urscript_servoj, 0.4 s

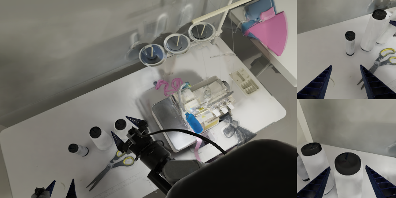R joints -14 -16 60 -92 70 41 -1, 406 45 144, 92 35 -18, 36 -93 0, 81. L joints 34 63 -7 -120 57 4 102, 304 310 151, 77 -34 -54, -40 -92 0, 65. Camera 161 42 924, 35 -18 -92, -45 -89 0
servoj([-0.2389, -0.2760, 1.0393, -1.6072, 1.2238, 0.7097, -0.0130]) # right
rq_move(54) # right
servoj([0.5983, 1.1033, -0.1306, -2.0962, 0.9921, 0.0667, 1.7809]) # left
rq_move(95) # left

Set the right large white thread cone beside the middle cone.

servoj([-0.2045, -0.3115, 1.0500, -1.7292, 1.1582, 0.7439, -0.1133]) # right
rq_move(50) # right
rq_move(93) # left
